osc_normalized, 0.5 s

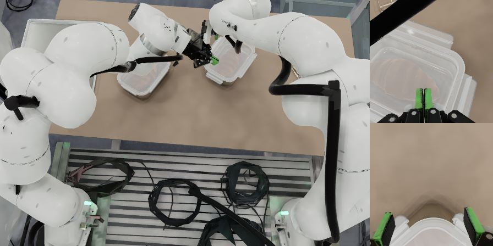R 645 -127 49, 5 2 -100, 26 -97 -1, 81. L 514 -78 76, -7 -78 -63, -100 8 0, 0. Camera -149 10 1114, 37 1 -93, 5 -100 1

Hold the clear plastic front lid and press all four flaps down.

[-0.027, -0.026, -0.018, -0.015, 0.005, 0.003, -0.43, 0.000, 0.000, 0.000, 0.000, 0.000, 0.000, 0.99]
